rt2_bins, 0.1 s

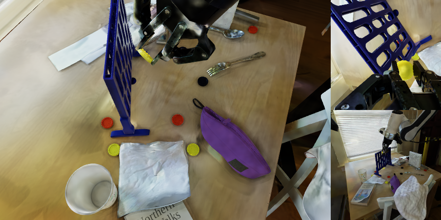R 703 242 260, 50 -4 -86, -75 47 -46, 29. Camera 657 484 531, 4 -45 -89, -100 -9 0

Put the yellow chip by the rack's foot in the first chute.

0 130 129 132 137 127 116 254
